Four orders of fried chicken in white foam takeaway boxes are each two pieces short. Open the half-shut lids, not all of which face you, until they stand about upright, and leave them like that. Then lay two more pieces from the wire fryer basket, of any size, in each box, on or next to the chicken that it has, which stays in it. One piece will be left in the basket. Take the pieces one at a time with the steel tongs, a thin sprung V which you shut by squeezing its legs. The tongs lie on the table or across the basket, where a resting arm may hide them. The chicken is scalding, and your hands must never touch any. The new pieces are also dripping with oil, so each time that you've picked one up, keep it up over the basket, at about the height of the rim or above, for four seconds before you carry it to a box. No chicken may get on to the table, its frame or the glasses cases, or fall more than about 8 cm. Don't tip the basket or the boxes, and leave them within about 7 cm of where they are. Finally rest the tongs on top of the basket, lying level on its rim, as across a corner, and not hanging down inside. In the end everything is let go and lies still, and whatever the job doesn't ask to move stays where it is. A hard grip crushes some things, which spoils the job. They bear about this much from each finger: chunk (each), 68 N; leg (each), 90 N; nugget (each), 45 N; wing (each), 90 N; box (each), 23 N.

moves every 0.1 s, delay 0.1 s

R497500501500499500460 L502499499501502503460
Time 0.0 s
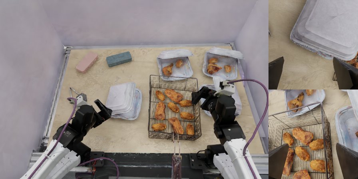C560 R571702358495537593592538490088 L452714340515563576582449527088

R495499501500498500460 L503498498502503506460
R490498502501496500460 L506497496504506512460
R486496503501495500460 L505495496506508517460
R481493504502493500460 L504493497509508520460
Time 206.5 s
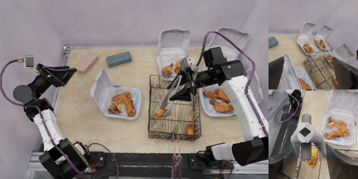C560 R526662339404525488490507599049 L429652367561487579560443444087

hold
hold
hold
hold
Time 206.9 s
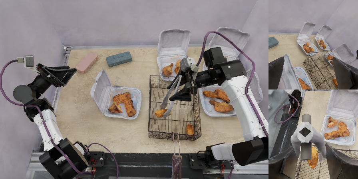C560 R526662339404525488490507599049 L429652367561487579560443444087

hold
hold
hold
hold
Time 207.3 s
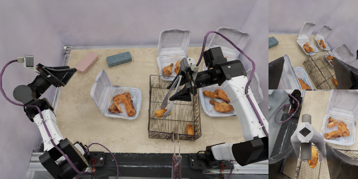C560 R526662339404525488490507599049 L429652367561487579560443444087

hold
hold
hold
hold
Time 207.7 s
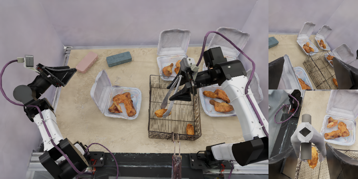C560 R526662339404525488490506599049 L429652367561487579560443444087

hold
hold
hold
hold
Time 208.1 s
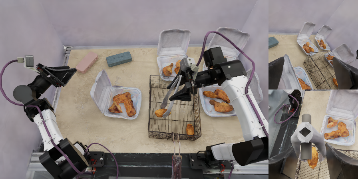C560 R526662339404525488490506599049 L429652367561487579560443444087

hold
hold
hold
hold
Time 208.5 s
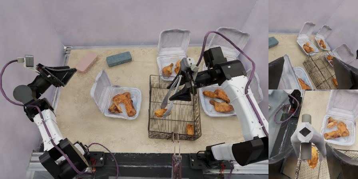C560 R526662339404525489490506599049 L429652367561487579560443444087

hold
hold
hold
hold
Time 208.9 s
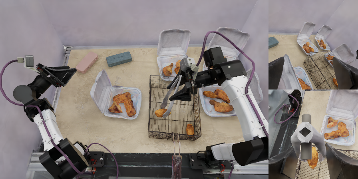C560 R526662339404525489490506599049 L429652367561487579560443444087

hold
hold
hold
hold
